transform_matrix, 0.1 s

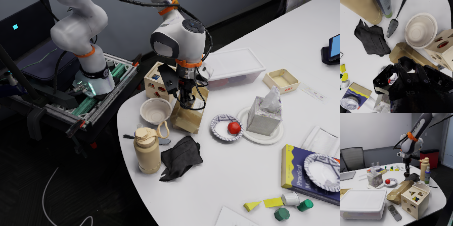R 474 -19 168, -2 -2 -100, -66 75 -1, 41. Camera 662 -571 834, -26 56 -79, 91 42 0
matrix: -0.748 -0.663 -0.019 0.474 -0.663 0.748 -0.024 -0.019 0.031 -0.005 -1.000 0.168; gripper: 0.041

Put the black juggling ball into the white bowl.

matrix: -0.760 -0.650 -0.003 0.425 -0.650 0.760 0.001 -0.025 0.002 0.003 -1.000 0.170; gripper: 0.000
